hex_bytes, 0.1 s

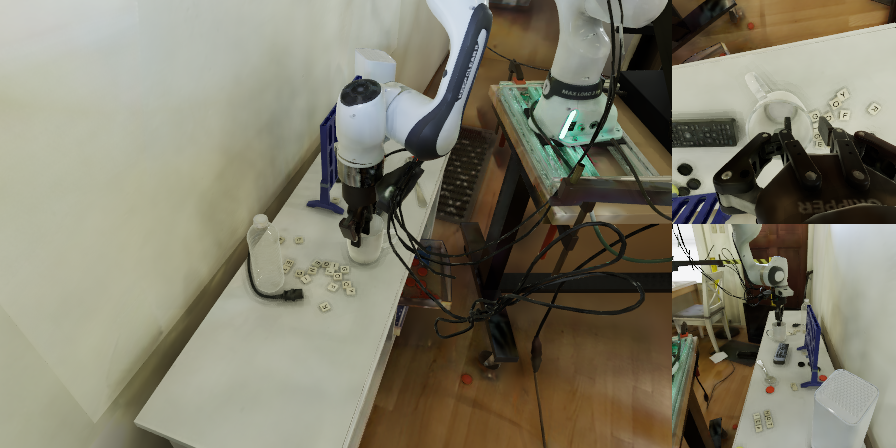R 44 731 727, 1 100 1, -50 2 -87, 40. Camera 825, -1 69 72, 100 1 0

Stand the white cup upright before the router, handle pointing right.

8007FF80D8008008008AA
